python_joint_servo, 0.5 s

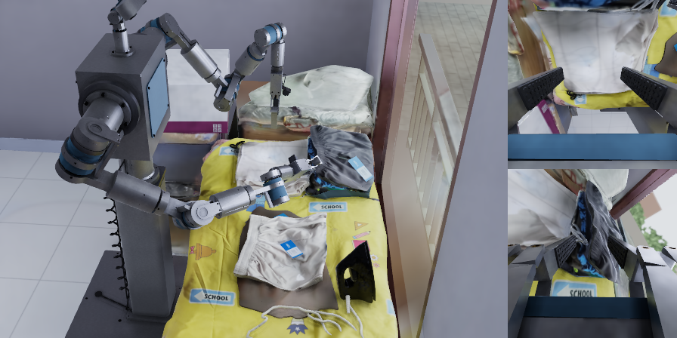R joints 147 -101 -145 -38 84 32 -98, 566 228 115, 38 82 -43, 75 1 67, 57. L joints -124 -80 109 -115 -32 142 -38, 410 403 186, -2 -1 -100, 2 -100 1, 93. Camera 548 -1557 1318, -9 82 -56, 99 11 0
right.servo_j([2.572, -1.756, -2.532, -0.670, 1.462, 0.563, -1.719])
right.gripper.move(0.057)
left.servo_j([-2.162, -1.397, 1.894, -2.014, -0.565, 2.480, -0.661])
left.gripper.move(0.093)

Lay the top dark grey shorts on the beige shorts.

right.servo_j([2.576, -1.761, -2.533, -0.662, 1.466, 0.559, -1.721])
right.gripper.move(0.000)
